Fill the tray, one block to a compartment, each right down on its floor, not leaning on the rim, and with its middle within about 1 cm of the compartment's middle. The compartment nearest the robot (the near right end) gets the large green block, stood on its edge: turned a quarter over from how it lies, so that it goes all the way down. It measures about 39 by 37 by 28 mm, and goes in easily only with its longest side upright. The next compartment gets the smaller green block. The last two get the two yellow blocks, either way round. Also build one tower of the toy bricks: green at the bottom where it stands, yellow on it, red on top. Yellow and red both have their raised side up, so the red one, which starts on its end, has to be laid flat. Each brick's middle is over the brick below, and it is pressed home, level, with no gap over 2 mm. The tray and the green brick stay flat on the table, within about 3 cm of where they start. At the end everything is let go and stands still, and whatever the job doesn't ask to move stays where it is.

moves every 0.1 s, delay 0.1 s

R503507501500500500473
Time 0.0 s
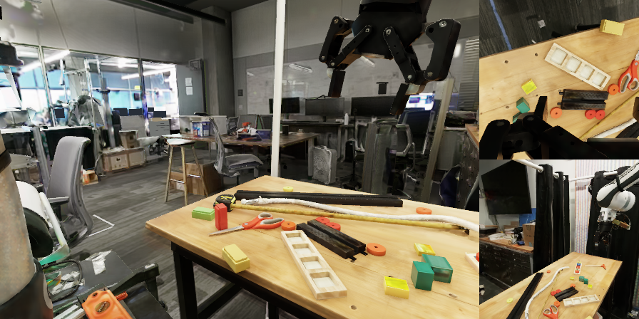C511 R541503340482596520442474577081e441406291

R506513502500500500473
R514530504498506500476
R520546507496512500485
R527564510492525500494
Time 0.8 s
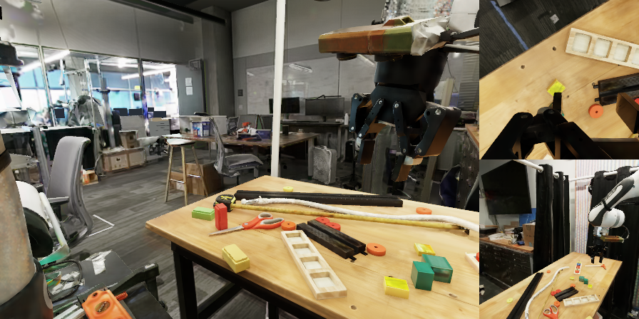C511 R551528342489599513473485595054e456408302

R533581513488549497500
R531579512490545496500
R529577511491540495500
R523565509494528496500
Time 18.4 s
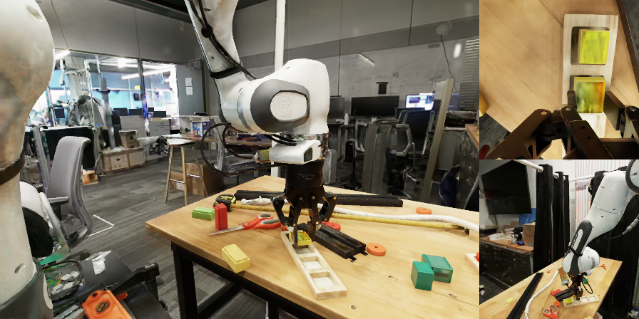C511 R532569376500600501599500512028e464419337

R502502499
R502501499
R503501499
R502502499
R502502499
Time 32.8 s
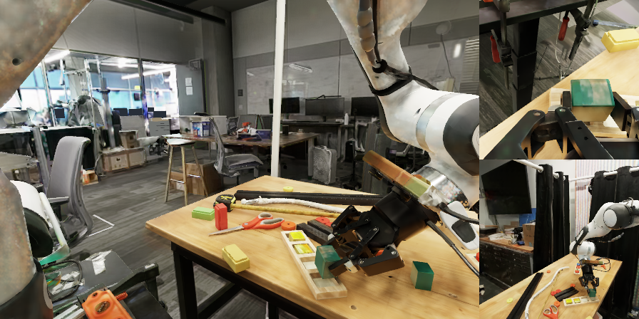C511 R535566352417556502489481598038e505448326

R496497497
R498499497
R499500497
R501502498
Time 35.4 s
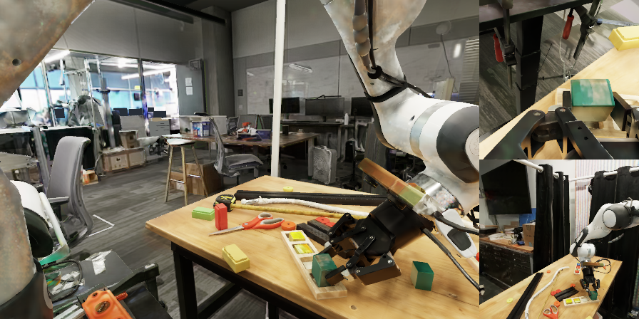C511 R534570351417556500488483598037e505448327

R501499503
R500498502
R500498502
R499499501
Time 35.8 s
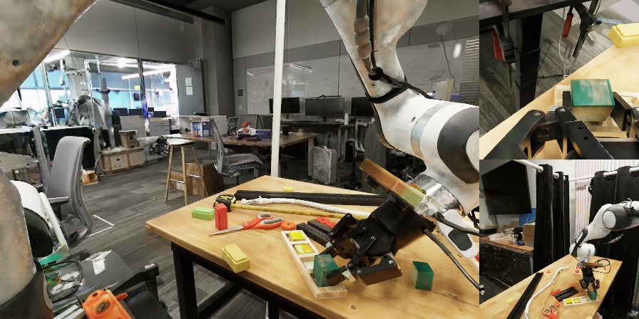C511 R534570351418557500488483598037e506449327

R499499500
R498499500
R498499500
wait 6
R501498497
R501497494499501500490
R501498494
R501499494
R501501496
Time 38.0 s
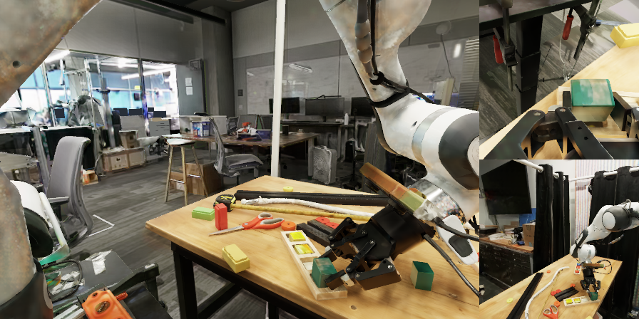C511 R534571350417555500490484598037e506450327

R503503501
R503503501
R503503501
R502503501
R502503500
R501503500
R501502500
R501502500
R501502500
R501502500
R501502500
R501502500
R501502500
R501502499498500499490
R501502498496500498490
R501503498493500498490
R501503498491500497490
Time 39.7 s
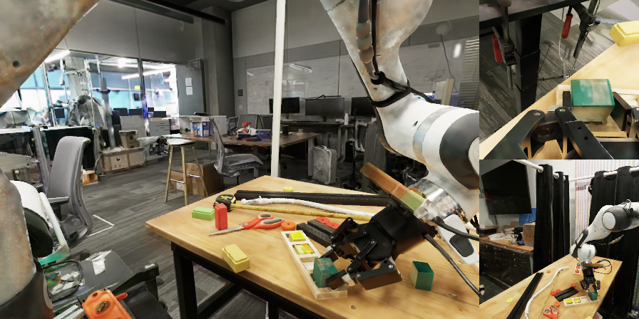C511 R534571351417556501491485599037e506450327

R501503498490499497490
R500503499490498498490
R500502498492497498514
R500502498495497498513
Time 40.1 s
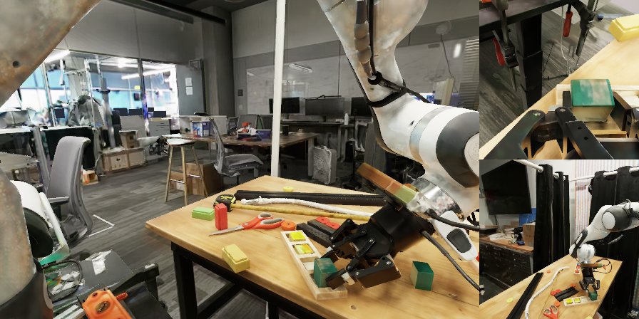C511 R534572351418557499493492599037e506450328

R500502497496497499513
R499501496497497500507
R500493494497498500500
R501485494497498500500
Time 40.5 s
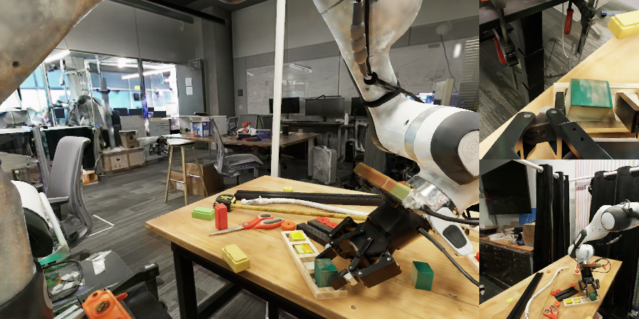C511 R535572352418558497492494599050e505450329

R504466494503494495500
R507447496509490490500
R514428497518482482500
R518416496524476476500
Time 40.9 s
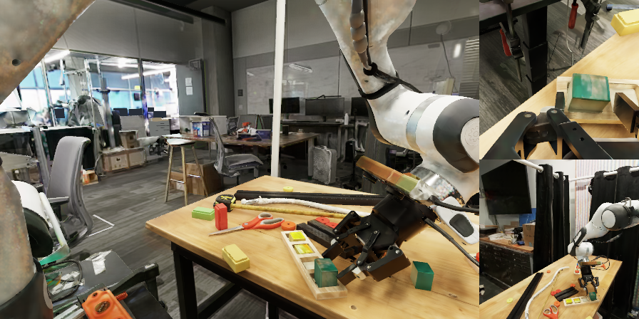C511 R539568352423563495486491599050e503446329

R525421494527471472500
R528431492527467470500
R534454490524464470500
R538473490521462470500
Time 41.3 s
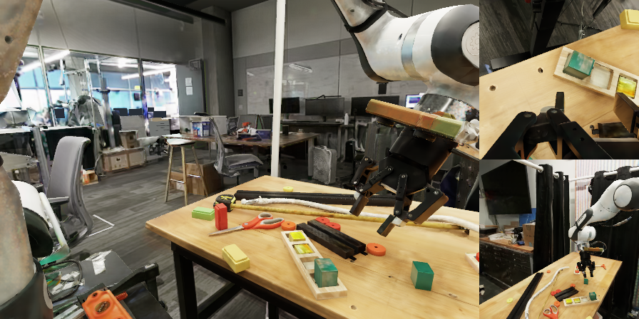C511 R554548353448585496456477587050e491429323

R542496491516459471500
R545511492513458471500
R536533493509460473500
R526549493506463475500
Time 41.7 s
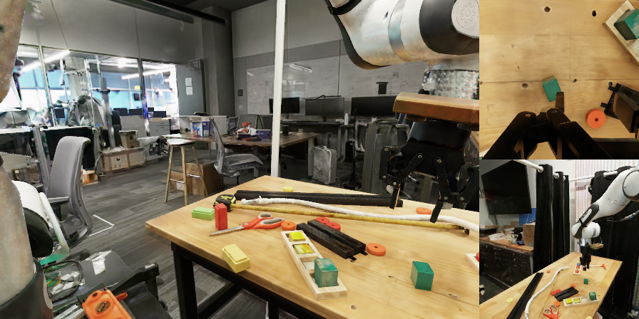C511 R572547352481598498421486559050e485423320

R510552493503474485500
R499550494501484493500
R495537495500491498500
R495524496500494500500
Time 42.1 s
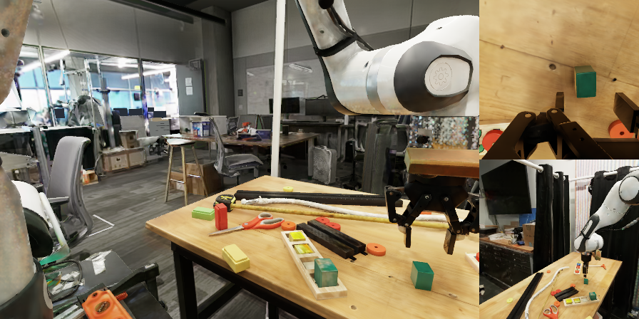C511 R578563351500600499408500539050e488426321

R495511497500495501500
R495501497501496501500
R496496498501496501500
R495495498501497502500
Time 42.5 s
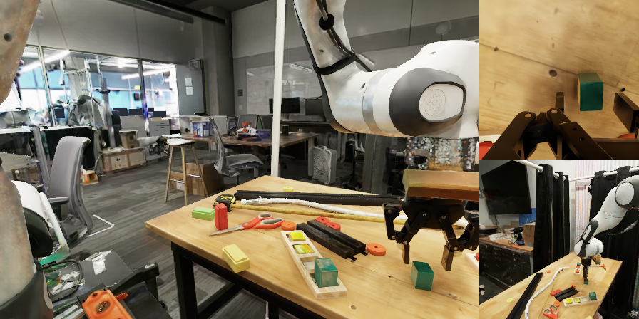C511 R578569351501600499407501537050e491429323

R494495498501497502500
R494495498501497502500
R494495497500498502500
R495495498
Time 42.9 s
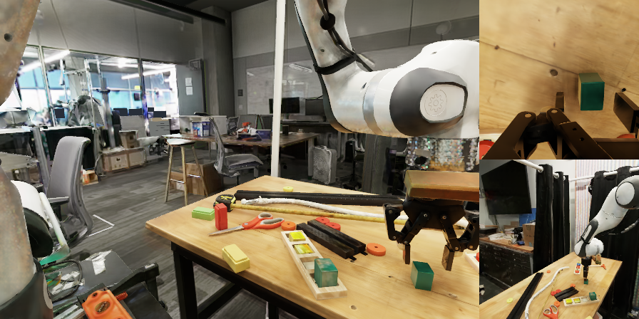C511 R578569350501600499407501536050e491429322

R494495498
R495495499
R496497499
R497499499
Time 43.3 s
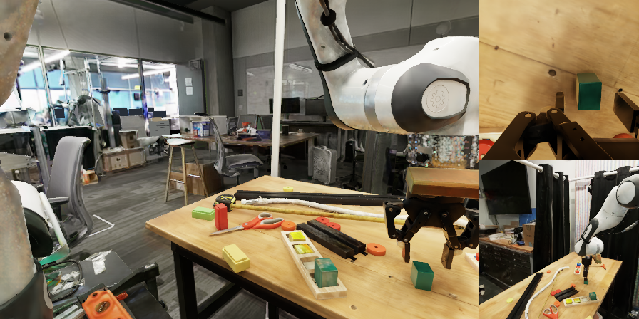C511 R578568350500600499406500535050e491428322

R498500499
R499501499
hold
hold
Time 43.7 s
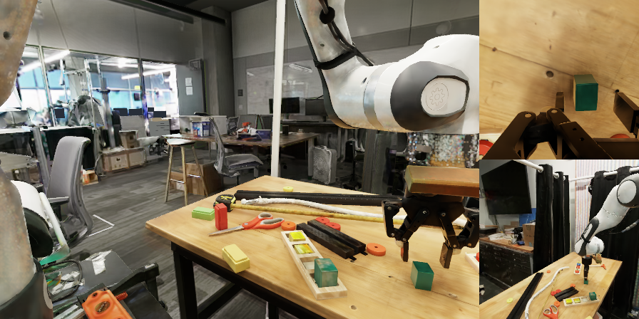C511 R577567350499600499406499535050e491428321

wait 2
R501507501500499499500
R502513502
R502519502
R504524502501498499500
R506522502501499499488
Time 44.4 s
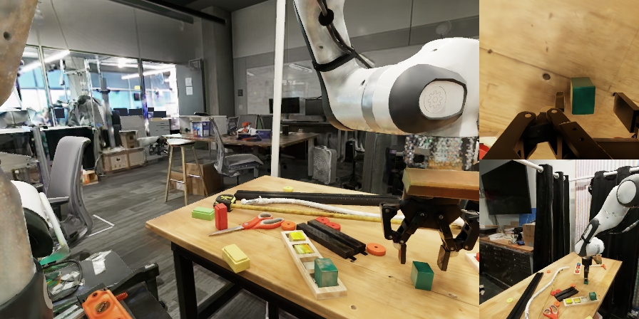C511 R576569350498600499406499534050e491428322

R507518502501499498488
R508512502501499498482
R508508503501499498490
R508506504501500498463
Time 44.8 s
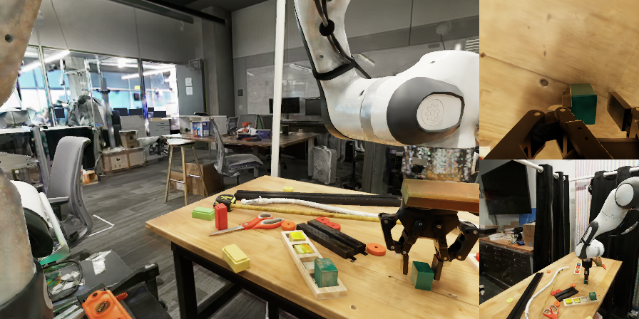C511 R575572350498600498406499533033e492430322

R508506504501500498471
R507506503501500499472
R506506502501500499476
R505506502501500499476
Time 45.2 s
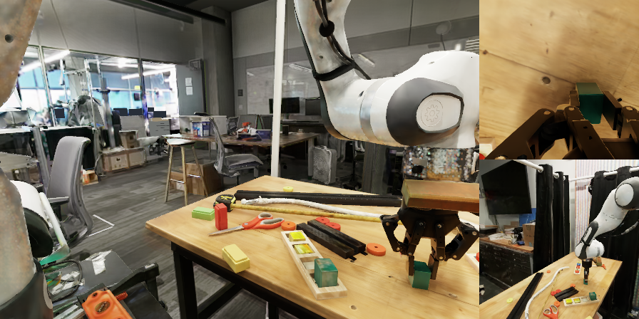C511 R576572350499600499406500533024e493430322

R505506502500500500476
R503498502
R502489501
R494466502500497501490
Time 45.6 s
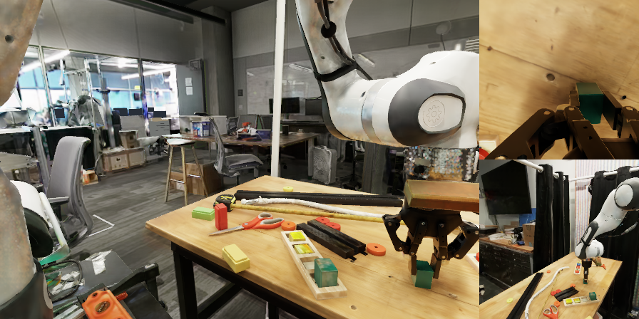C511 R577572350500600499406500533024e493430322

R487442503500493501490
R462428509500487501490
R438421515499483501490
R410439519499479501490
